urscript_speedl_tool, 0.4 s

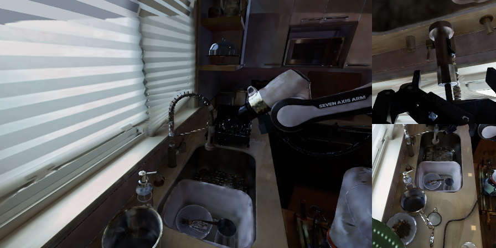R 177 291 687, -56 71 43, -63 -3 -78, 88. Camera 836, 0 37 93, 100 0 0

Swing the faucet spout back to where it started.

speedl(in_tool([0.002, 0.001, -0.007, 0.00, -0.01, 0.00]), a=5)
rq_move(0)
